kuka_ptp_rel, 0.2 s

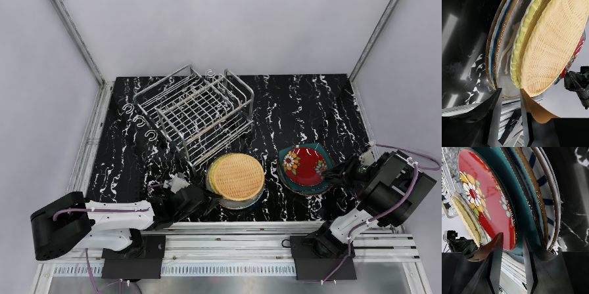R joints -45 94 47 -47 -50 -10, 233 -355 75, 50 57 -65, -37 -54 -76, 20. L joints -65 69 16 10 -18 -105, 150 38 64, 58 -51 -64, 48 -42 77, 21. Camera -169 11 963, 50 1 -86, 0 -100 -1

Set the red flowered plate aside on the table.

R: PTP_REL {A1 1.56, A2 1.39, A3 0.78, A4 0.10, A5 0.22, A6 0.03}
R: GRIP(20.0)
L: PTP_REL {A1 -0.04, A2 -0.07, A3 0.12, A4 -0.34, A5 0.12, A6 -0.19}
L: GRIP(19.9)
